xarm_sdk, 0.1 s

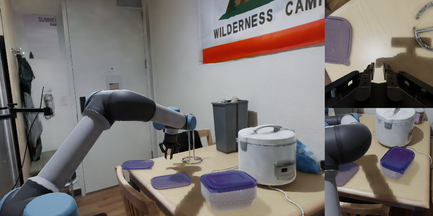R 628 546 76, -5 22 -97, 88 -46 -15, 20. Camera 19 -583 507, 46 88 -11, 88 -47 -6
arm.set_servo_cartesian([628.4, 546.4, 75.7, -171.3, -9.5, 61.0])
arm.set_gripper_position(199)

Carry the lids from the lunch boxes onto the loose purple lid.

arm.set_servo_cartesian([643.9, 474.1, 91.9, -180.6, -12.2, 64.7])
